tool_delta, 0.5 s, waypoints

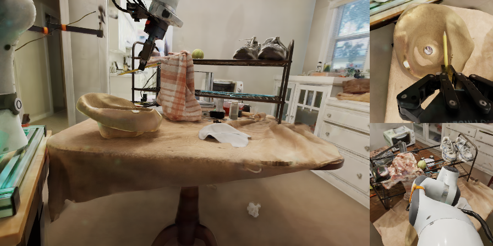R -159 -19 773, -34 94 0, -10 -3 99, 7. Camera 238, 1 23 97, 100 -6 0

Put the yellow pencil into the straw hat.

R521479539509494482493
